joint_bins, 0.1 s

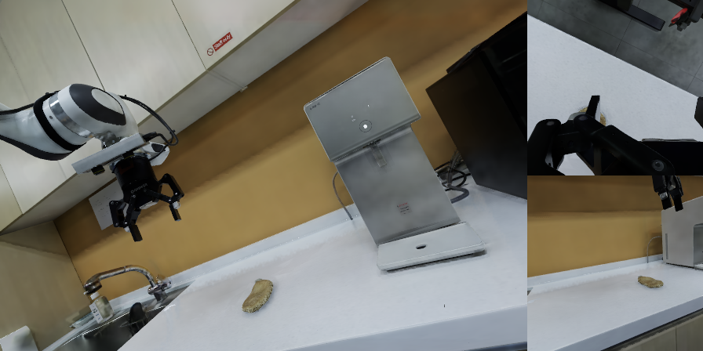R joints 9 -18 7 -123 0 97 -10, 406 112 285, -15 -9 -98, -43 90 -2, 88. Camera 37 -302 274, 93 36 4, 34 -83 -44

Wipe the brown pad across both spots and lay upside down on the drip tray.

130 128 131 122 117 135 119 255
